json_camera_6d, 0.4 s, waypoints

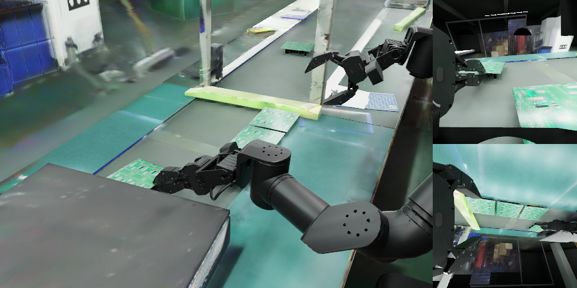R 281 -164 1297, -79 40 46, -56 -78 -28, 108. L -146 98 1114, -80 16 58, 35 91 22, 6. Camera 664, -1 -87 -50
{"right": {"position": [0.281, -0.164, 1.297], "rotation": [-0.251, 0.480, -0.841, -0.555, -0.783, -0.281], "gripper": 0.108}, "left": {"position": [-0.146, 0.098, 1.114], "rotation": [0.491, -0.381, 0.784, 0.349, 0.910, 0.224], "gripper": 0.006}}

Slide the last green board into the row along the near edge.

{"right": {"position": [0.281, -0.165, 1.297], "rotation": [-0.251, 0.479, -0.841, -0.556, -0.783, -0.280], "gripper": 0.108}, "left": {"position": [-0.124, 0.104, 1.110], "rotation": [0.445, -0.397, 0.802, 0.370, 0.898, 0.239], "gripper": 0.000}}
